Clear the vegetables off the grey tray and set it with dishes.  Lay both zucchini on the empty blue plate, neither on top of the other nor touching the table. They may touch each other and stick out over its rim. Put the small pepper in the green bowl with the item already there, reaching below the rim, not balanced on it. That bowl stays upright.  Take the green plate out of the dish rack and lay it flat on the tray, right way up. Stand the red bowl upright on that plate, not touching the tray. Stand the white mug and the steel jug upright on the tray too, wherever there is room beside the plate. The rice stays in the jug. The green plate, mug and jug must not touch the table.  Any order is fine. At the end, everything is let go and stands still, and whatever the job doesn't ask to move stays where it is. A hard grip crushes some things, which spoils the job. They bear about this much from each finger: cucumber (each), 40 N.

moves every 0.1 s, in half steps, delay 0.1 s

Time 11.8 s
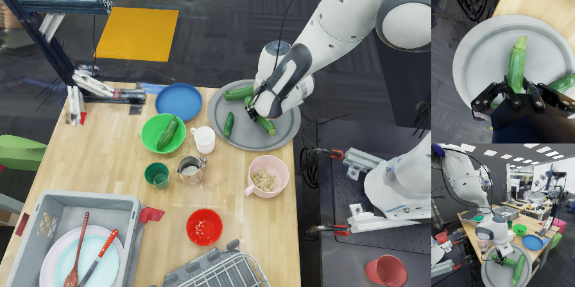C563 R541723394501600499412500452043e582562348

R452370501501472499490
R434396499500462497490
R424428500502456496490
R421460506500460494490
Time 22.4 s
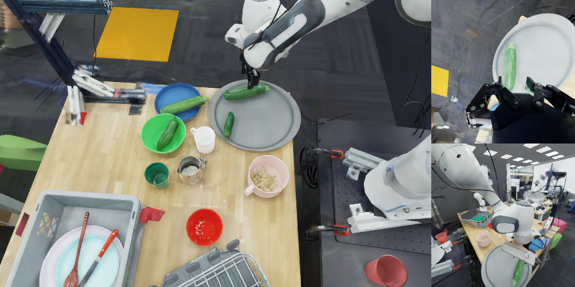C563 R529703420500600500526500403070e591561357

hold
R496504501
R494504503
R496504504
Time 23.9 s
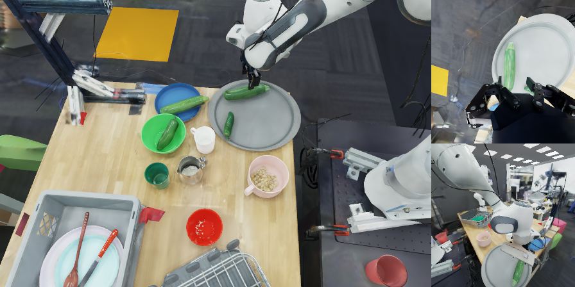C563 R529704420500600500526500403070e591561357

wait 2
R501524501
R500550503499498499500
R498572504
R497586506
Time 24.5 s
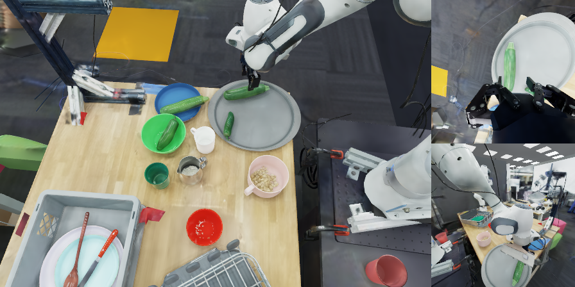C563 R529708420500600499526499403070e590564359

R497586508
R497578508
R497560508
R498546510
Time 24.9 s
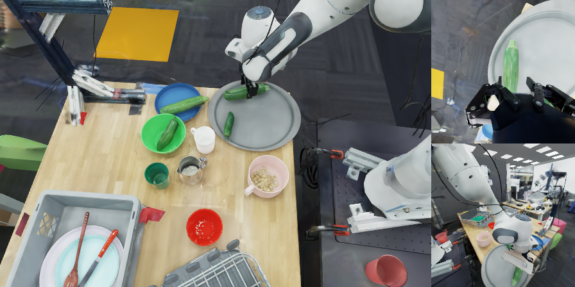C563 R529720419500600499526499403070e586570363

R498530510
R498522510
R500512508
R501506507
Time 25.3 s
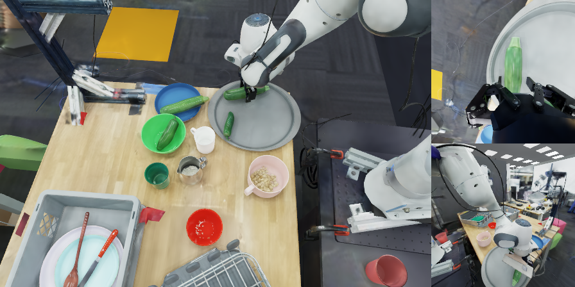C563 R529725420500600499526499403070e584573365

R503502506
R503500506
R503500506503496500460
R503500503501496499460
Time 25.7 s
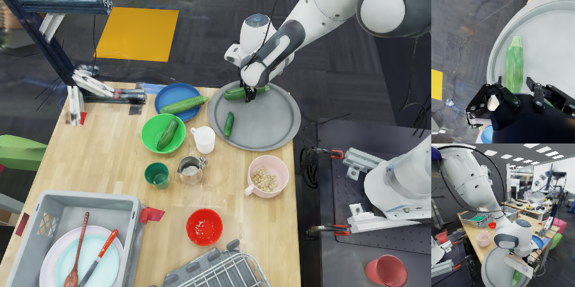C563 R528725420500600499526499403067e584574366

R504500502501496499460
R503500500501496499460
R501500499501498499460
R501500499501498499460
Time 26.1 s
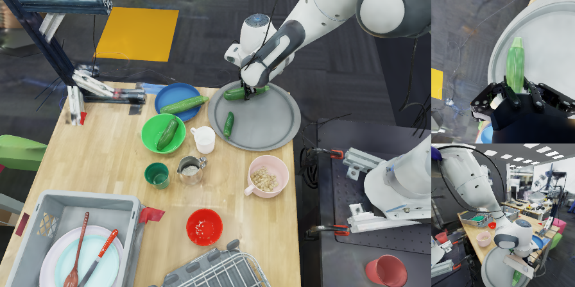C563 R529725421500600499527499404045e584574365

R501500499501498499460
R501500499500498500460
hold
hold
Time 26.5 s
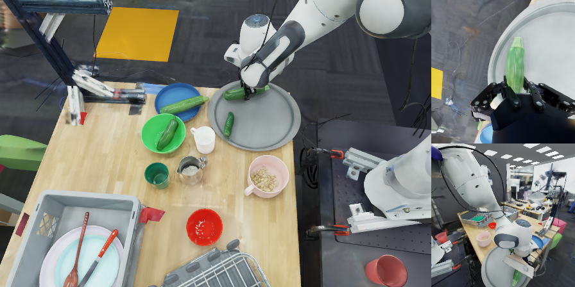C563 R529725421501600500528500404045e584574365

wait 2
R484460498
R466420499
R443406498500502497490
R428402496502502493490
R417416493500504492490
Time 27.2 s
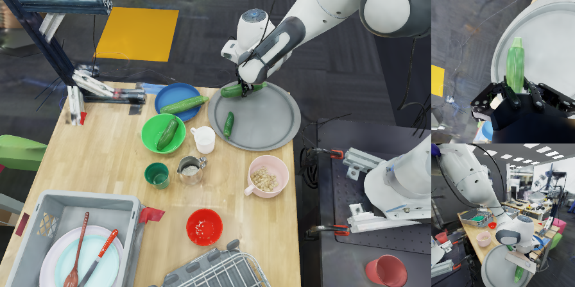C563 R523717421500600501529501404045e583572363

R414434493500504492490
R414452496500506492490
R416462502502506490490
R412476506502508490490
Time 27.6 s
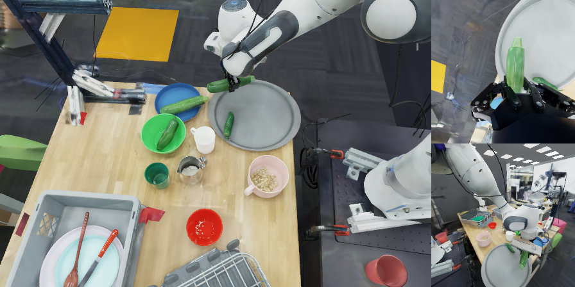C563 R510709419502600501530500405045e580572359

R408484507500508492490
R404492508500508492490
R402496510502506490490
R401500511502506490490
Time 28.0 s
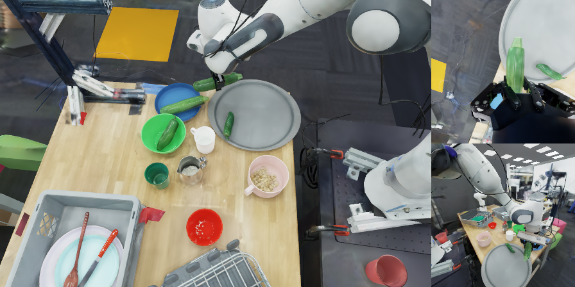C563 R497707418505600501530500405045e575577358

R398502511503506489490
R395502511503506492490
R395502511503508492490
R422502510502508493490
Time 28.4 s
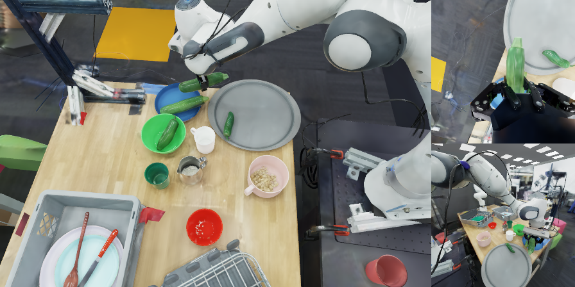C563 R483707418508600502530499405045e568587358

R429506512502508493490
R436510511503506494490
R437508509503506494490
R450506508503506494490
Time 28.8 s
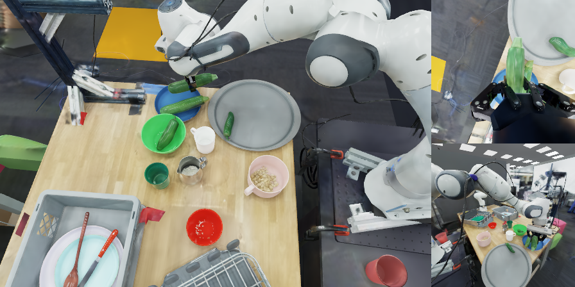C563 R475709419510599502530499405045e564598358

R459508506502506496490
R464510506502506496490
R470510506503506497490
R473508503503506497490
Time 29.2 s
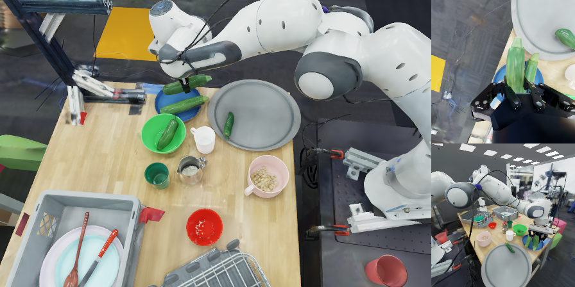C563 R470712419511599502530499405045e561608358

R476508501503506497490
R477504499502506496490
R479504501502506496490
R479502501503506497490
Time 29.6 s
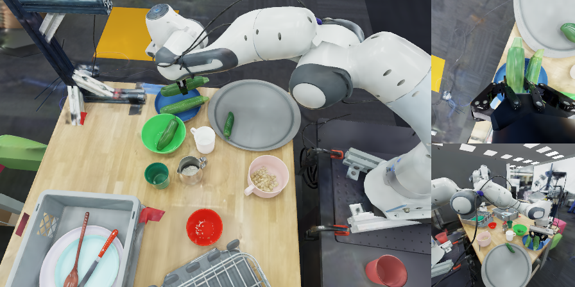C563 R468715419512599502530499405045e560615358

R482500501503506500490e497568494
R486496500503506500490
R492490497501506499490e499534496
R493486496500506497490e499528496
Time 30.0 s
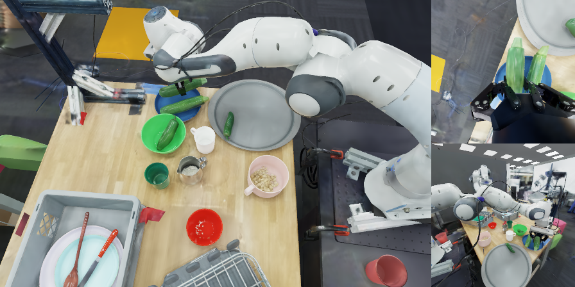C563 R467716420511599503530500405045e560622358

R495484494500506497490
R495486494501506499490e499518496
R492490494
R496492496e499504499
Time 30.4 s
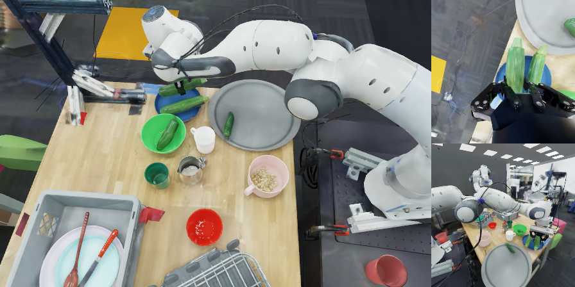C563 R466715420512599504528500404045e560624358

R499494496
hold
Re500502500
Re501502501
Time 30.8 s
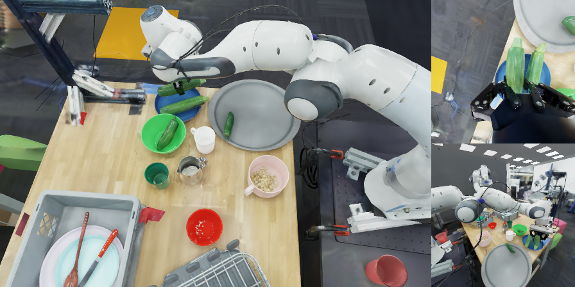C563 R466715419512599504527501404045e560624357

Re501502501
Re501502501
R504500502e501504501
R504500502e500504500
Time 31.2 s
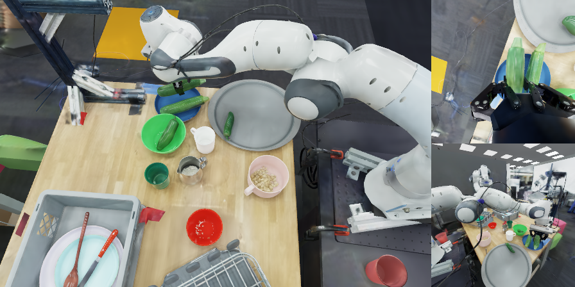C563 R466715419512599504527501404045e560624357

hold
hold
hold
hold
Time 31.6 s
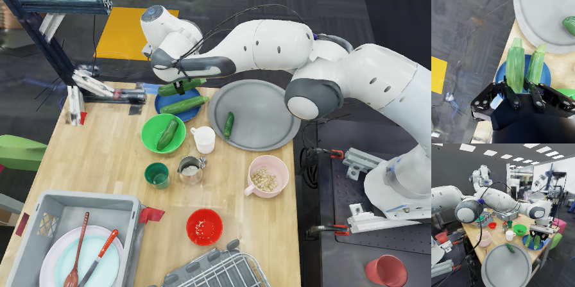C563 R466715420513599504527500404045e560624358

hold
R499496499
R497496497
R496496496
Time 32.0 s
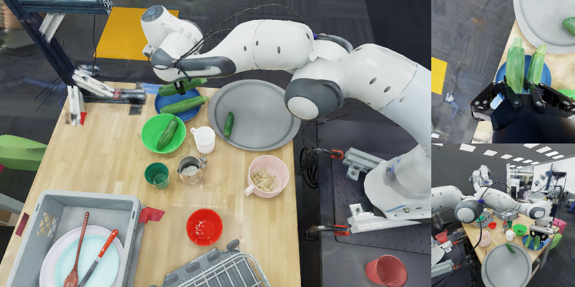C563 R466715420513599504526500404045e560624358

R499498496
hold
Re500506500
Re500510500
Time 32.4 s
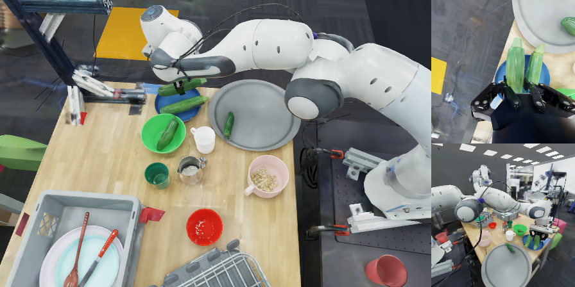C563 R466714419513599504527500404045e560623357

R497502503e500512500
R497502503e500514500
R493524504499504501490
R491546503500508506490e509584497
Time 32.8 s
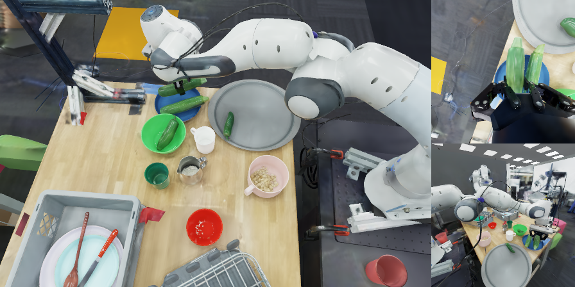C563 R466714419513599504527500404045e560624357

R493546504500508506490
R497538508501508504490
R504522519503510503490
R502508520504510502490
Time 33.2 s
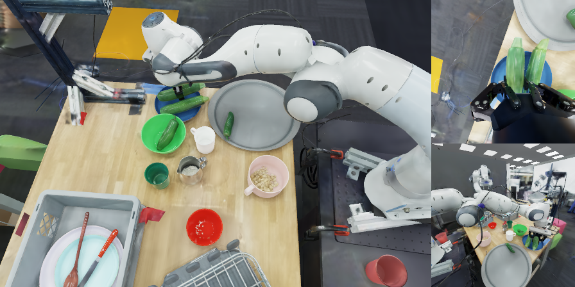C563 R465720417511599502528498404045e560628358

R502500517506510500490
R504500516506508500490
R501498516504508502490
R495492518504506504490
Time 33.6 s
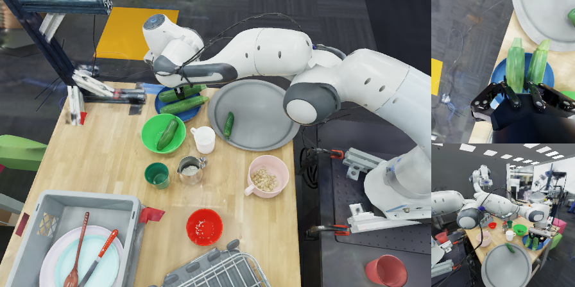C563 R467723417513599502526498403045e561631357

R490480518504504504490e501510499
R488480517504502504490e500498500
R488480517503502506490
R488480514
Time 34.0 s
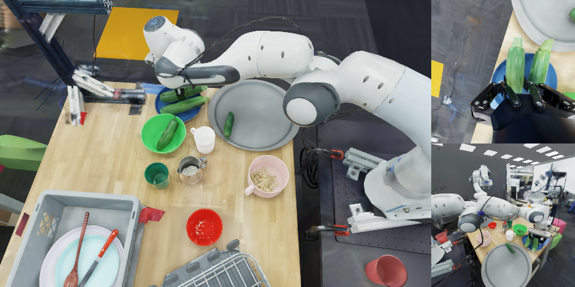C563 R467722419513599502524499403045e561634357

R487482507
R484486498
R487492495
R490494495
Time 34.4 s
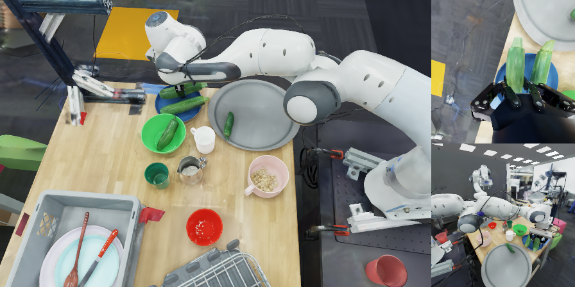C563 R466721420511599502523500403045e561634358

R494496497
R497496500
hold
R503498503
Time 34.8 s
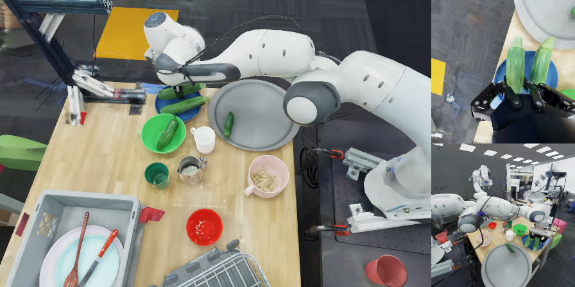C563 R465720419510599503524500403045e561634357

R503498503
R504498502
R504500502
hold
hold
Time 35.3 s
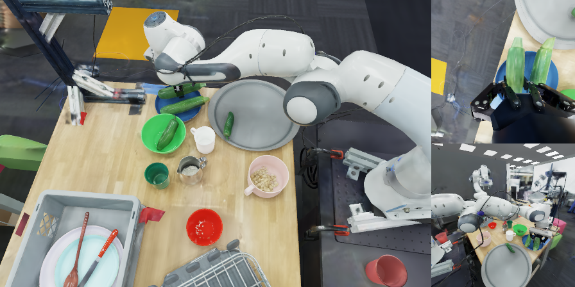C563 R465720420510599504524501403045e561634357

R502502496
R499500496
R499500496
R497500497
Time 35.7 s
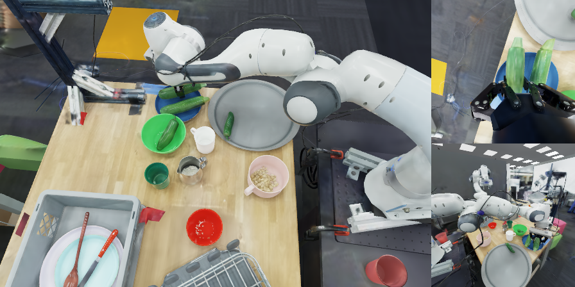C563 R466720420511599504524501403045e561633357

hold
hold
hold
hold
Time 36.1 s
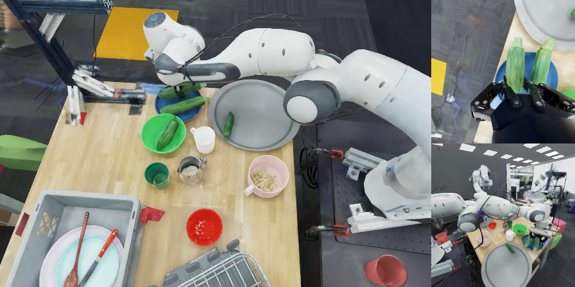C563 R465720420511599503524501403045e561633358

hold
hold
R500510497497500503490
R500520494497500506490
R500524494496500507490
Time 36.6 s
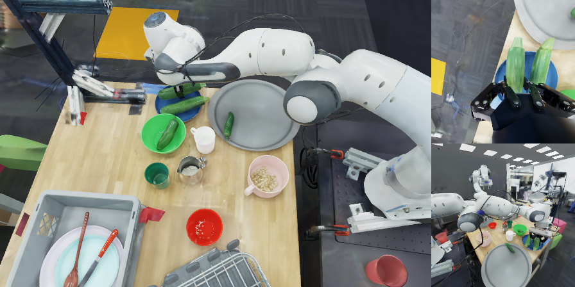C563 R465721419510599503524500403045e561633358

R502528496495500510490e512432533
R503522497496500507490e512432533
R507512496496500504490e510434529
R510510493e509448522
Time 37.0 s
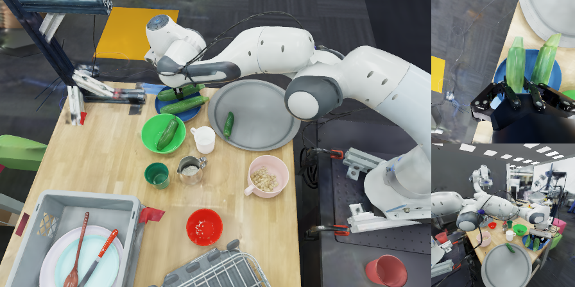C563 R464723419507600502525501403045e562630359

R512510492
R510510493497502500514e505476511
R510510493497502500514
R509510495497504500514
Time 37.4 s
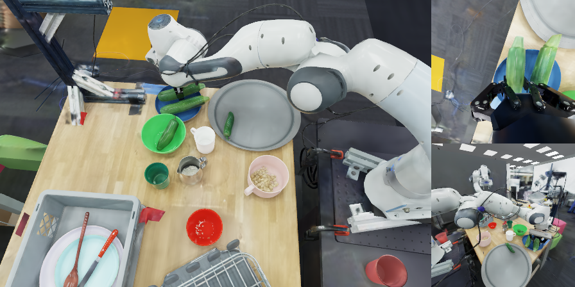C563 R465723419507600502526500403052e562626361

R506508495497504500508
R500502494
R495498494
R495498494
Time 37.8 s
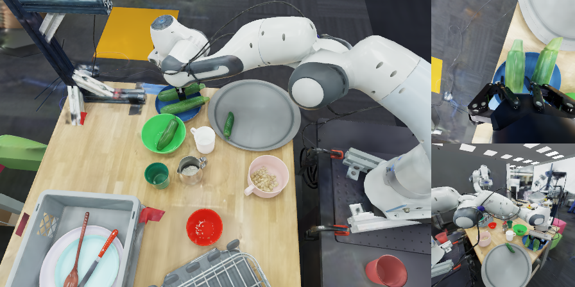C563 R466724419507600500525499403059e563624362

R496498498
hold
hold
hold
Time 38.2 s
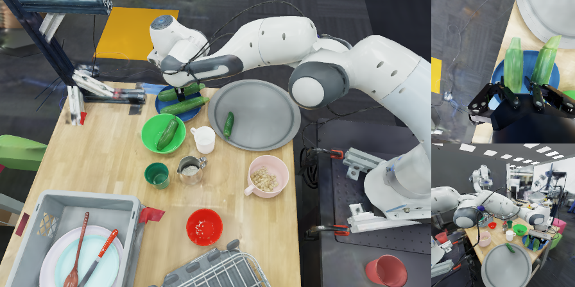C563 R465724418506600500524498403059e563623362

R498470504
R497442503
R509410495501492499500
R526388484500486497500
R550402469500478497500
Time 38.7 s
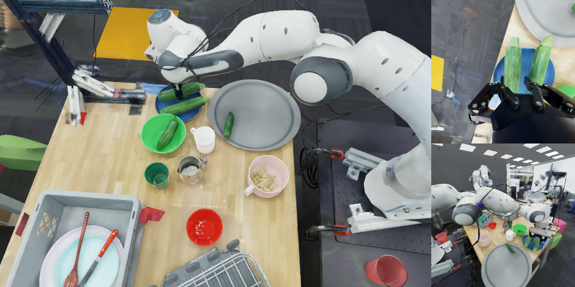C563 R464715418505600501525499403059e564615363

R568422458500470497500
R581454454500462497500
R586480452497458497500
R583492455497452497500
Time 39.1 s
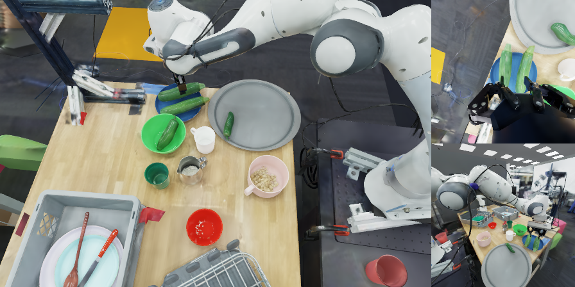C563 R469705412505600501538499407059e569597365

R578494457497446500500
R575492457499442501500
R575488457500440503500
R568486464500440503495
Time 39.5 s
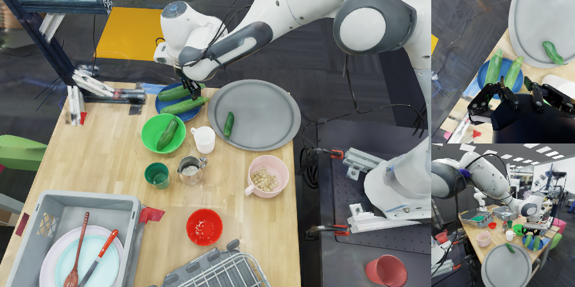C563 R479705405505600500560497420059e575585366

R559484469500440503495
R560484468500450503500
R565484464498458504500
R572486460498458504500
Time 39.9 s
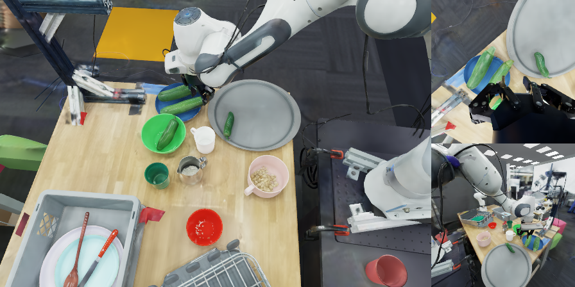C563 R487704398504600500577497436054e581577365

R576486456498454504500e549432479
R578486457501448504500e549434476
R575486457501448504500
R553484472501460504500
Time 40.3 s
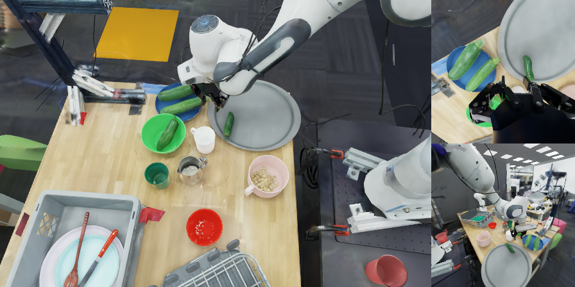C563 R498705389504600499589496455054e587569364

R546486479500462506500
R537488487501462507500
R531490490501464507500
R521490496500472506500
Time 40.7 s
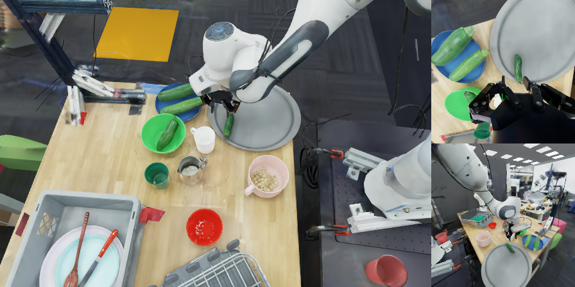C563 R505705384503600499595497470054e591564362

R516488499501476504500
R508488503503480506500
R507488504503482506500
R505488506503482506500
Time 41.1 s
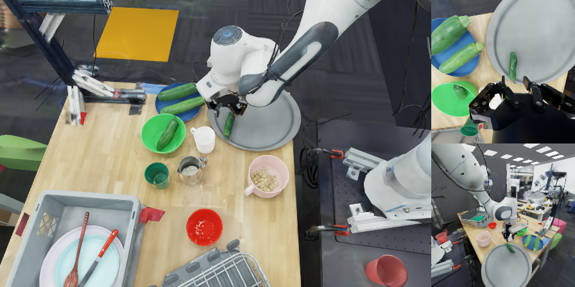C563 R509705381503600499598497479054e594562361

R504488507501482507500
R503488509501484507500
R501488510503486506500
R497488514501488504500
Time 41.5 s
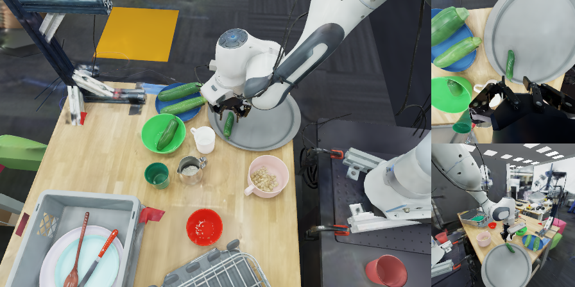C563 R512705379503600498599497484054e595561361

R491486517501490504500
R485486519503492506500
R485486519503494506500
R484488521503494506500
